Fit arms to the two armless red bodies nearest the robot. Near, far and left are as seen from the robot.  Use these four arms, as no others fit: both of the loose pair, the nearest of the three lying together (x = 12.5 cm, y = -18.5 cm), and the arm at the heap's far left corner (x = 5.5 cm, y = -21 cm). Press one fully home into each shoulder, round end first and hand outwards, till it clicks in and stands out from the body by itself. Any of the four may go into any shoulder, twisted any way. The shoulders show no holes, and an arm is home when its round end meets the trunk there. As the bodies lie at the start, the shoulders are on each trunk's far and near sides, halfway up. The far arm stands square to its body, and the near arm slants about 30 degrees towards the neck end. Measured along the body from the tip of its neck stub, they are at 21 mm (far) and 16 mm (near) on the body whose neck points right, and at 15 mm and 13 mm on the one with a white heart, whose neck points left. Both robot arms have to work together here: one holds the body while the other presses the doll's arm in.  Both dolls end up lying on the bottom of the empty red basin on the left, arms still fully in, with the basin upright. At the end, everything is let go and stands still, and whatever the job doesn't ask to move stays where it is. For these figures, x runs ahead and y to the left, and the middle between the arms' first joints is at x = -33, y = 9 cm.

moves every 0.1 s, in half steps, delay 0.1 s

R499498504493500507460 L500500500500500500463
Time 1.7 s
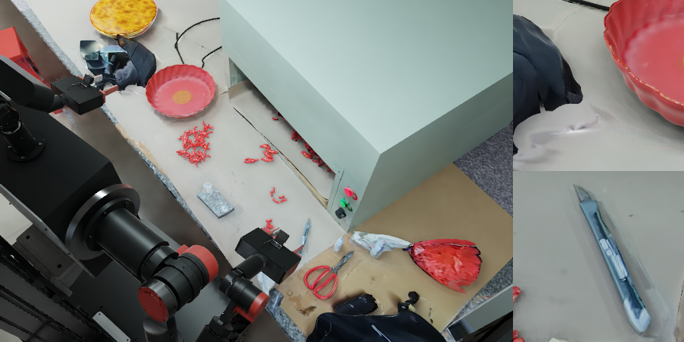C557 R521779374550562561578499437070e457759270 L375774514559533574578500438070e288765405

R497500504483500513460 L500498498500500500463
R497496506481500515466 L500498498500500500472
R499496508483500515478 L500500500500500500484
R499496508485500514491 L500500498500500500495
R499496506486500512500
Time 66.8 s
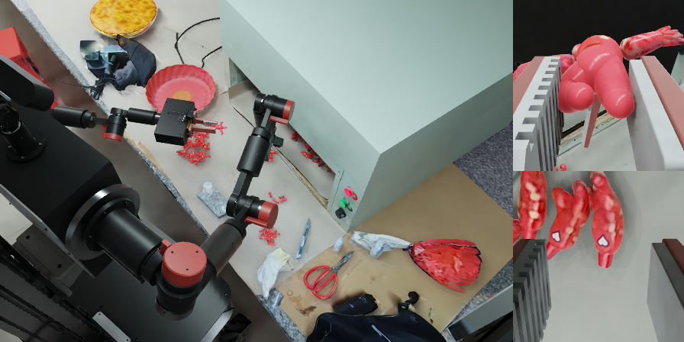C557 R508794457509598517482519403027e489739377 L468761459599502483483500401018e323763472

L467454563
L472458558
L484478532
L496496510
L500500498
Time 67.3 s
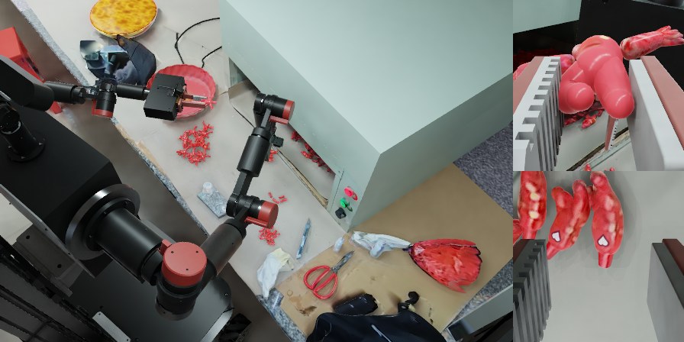C557 R508794457509598517482519403027e489739377 L461751472599503483483501401018e315754486

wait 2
L497518520501496506500e495496505
L490560571500486520500e487484518
L471606633502476537500e474468532
L441636685502466549500e464454542
L406642711498460557500e458448541
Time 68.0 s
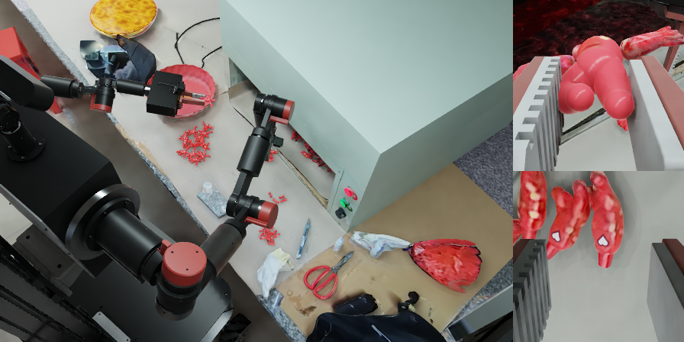C557 R508794457509598517482518403027e489739377 L456768491597522496496499400018e312749490

L380628710497460554500e459444539
L368600684494462548500e459444535
L381568644495470538500e467454527
L424534586498482522500e481470515
L470512531499492508500e491488506
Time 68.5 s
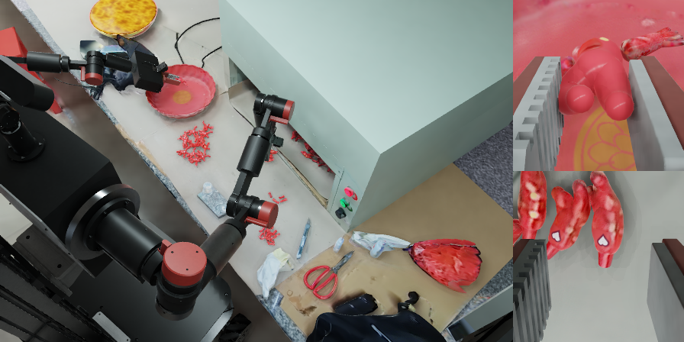C557 R508794457509598517482518403027e489739377 L427795538576560523528501404018e303737499

L493502505
hold
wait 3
L500506500
L500512500
L500514500
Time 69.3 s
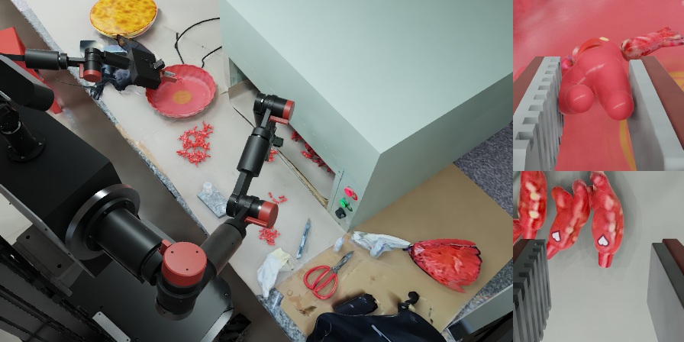C557 R508794457509598517482518403027e489739377 L424796540575561525531500405018e302736499

L500514500
L502510500e504522487
L500510500e503524484
L500512498
L500510498
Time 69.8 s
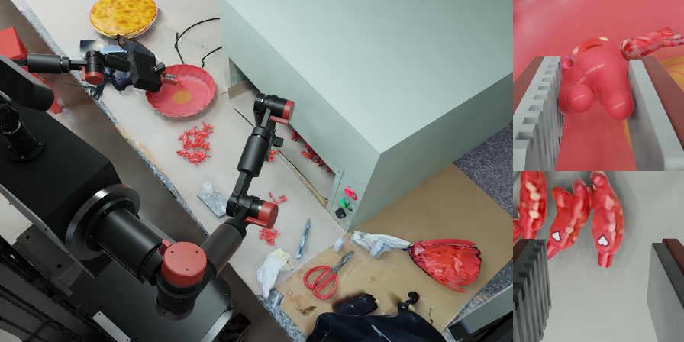C557 R508794457509598517482518403027e489739377 L424799540575562525530501405018e303739497

L500508498
L500510500
L500510500
L500508500
L500508500
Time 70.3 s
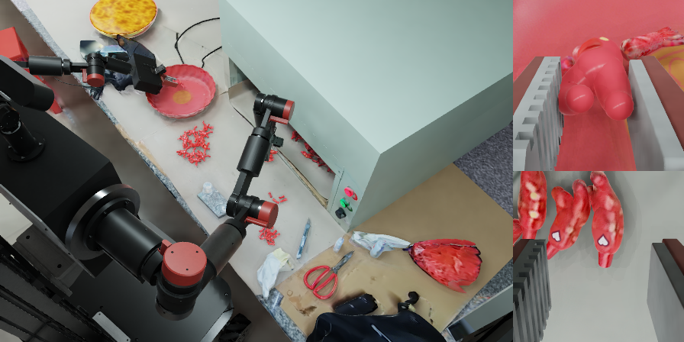C557 R508794457509598517482519403027e489739377 L424801540575562525531501405018e303740496

L500510498e504514489
L500510498e504516489
L500508498
hold
hold
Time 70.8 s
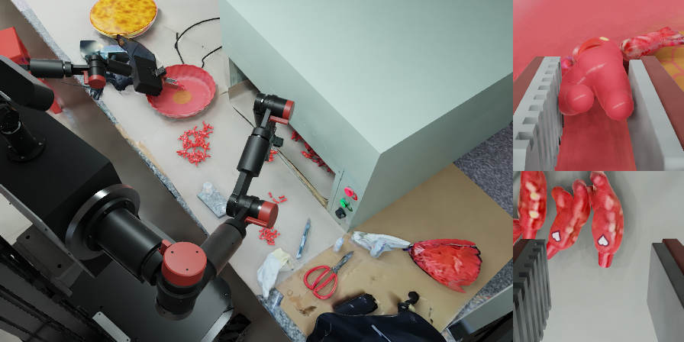C557 R508794457509598517482519403027e489739377 L424804540575562524530501405018e304743495

hold
hold
L500500500500500500516
L500500500500500500516
L500500500500500500509
hold
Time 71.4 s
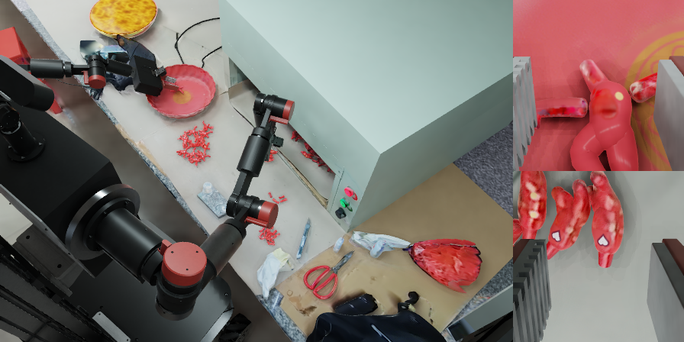C557 R508794457509598517482519403027e489739377 L424804540575562524530501405033e303742495

hold
hold
L488484498
L475468494
L469446492
L469430492
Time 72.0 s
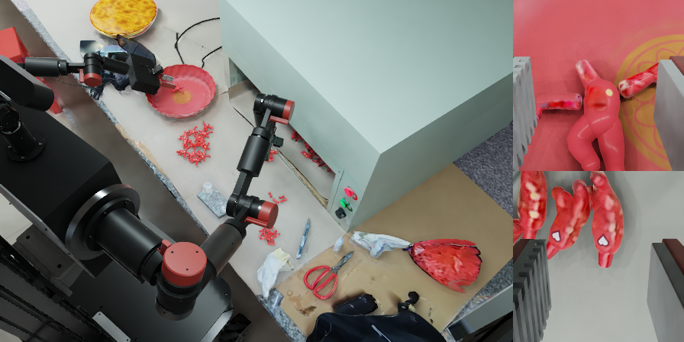C557 R508794457509598517482519403027e489739377 L422799538575562524530500405033e300740495

L476420496
L482416499
L492450501
L498486502
hold
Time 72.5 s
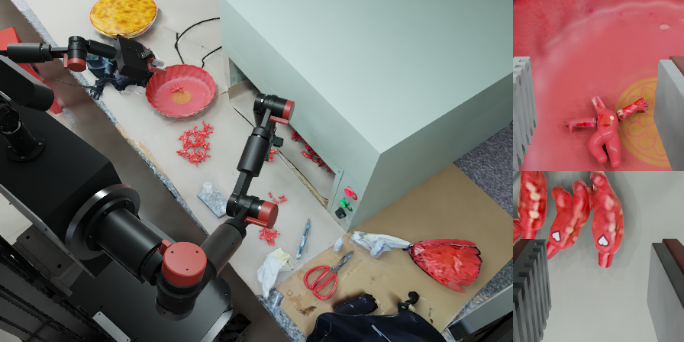C557 R508794457509598517482519403027e489739377 L417781538575561525530501405033e293733498

hold
hold
L510506488500504498500e505506497
L543520453499512492500e520532487
L582536403499520484500e540564470
L613540353499528473500e555588451
